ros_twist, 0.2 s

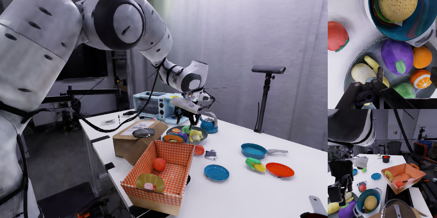R 677 199 121, -2 30 -96, -34 90 28, 72. Camera 117 -400 446, 56 78 -27, 80 -59 -4

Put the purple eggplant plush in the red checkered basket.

twist: {linear: {x: 0.000, y: 0.000, z: 0.000}, angular: {x: 0.00, y: 0.00, z: 0.00}}
gripper: {position: 0.072}
